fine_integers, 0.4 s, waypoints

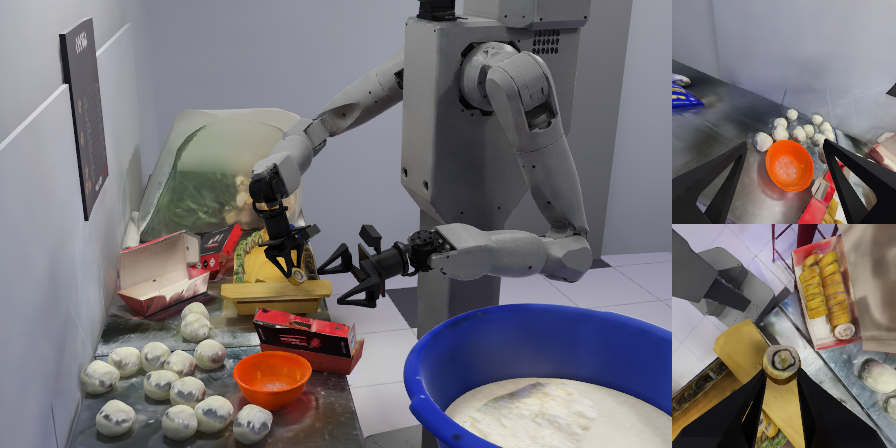R 470 27 162, -22 24 -94, 79 61 -3, 35. L 492 372 278, 98 6 -19, 11 -96 27, 89. Camera 972 1695 919, -32 -88 -34, -94 35 0
47009,2673,16197,-12592,-25303,-1772,3549,49199,37153,27771,22850,3932,19020,8941

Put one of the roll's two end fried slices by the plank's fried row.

44394,-6429,15503,-14078,-19948,-4678,3364,49196,37136,27756,22854,3928,19017,8941
